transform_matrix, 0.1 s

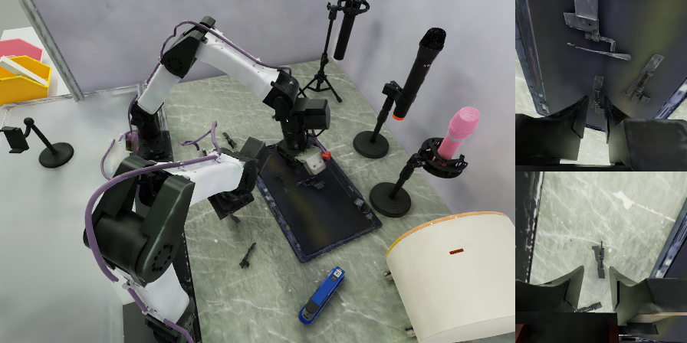R 174 -57 42, -19 46 -87, 94 34 -3, 44. L 397 49 31, 20 -22 -95, -94 -32 -12, 26. Camera 118 -482 741, 19 59 -79, 96 -29 1
right matrix: -0.283 0.940 -0.192 0.174 0.822 0.341 0.456 -0.057 0.494 -0.029 -0.869 0.042; gripper: 0.044
left matrix: 0.275 -0.940 0.201 0.397 -0.922 -0.317 -0.224 0.049 0.274 -0.124 -0.954 0.031; gripper: 0.026

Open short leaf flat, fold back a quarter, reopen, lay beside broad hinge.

left matrix: 0.276 -0.939 0.206 0.399 -0.920 -0.320 -0.226 0.046 0.278 -0.128 -0.952 0.035; gripper: 0.042
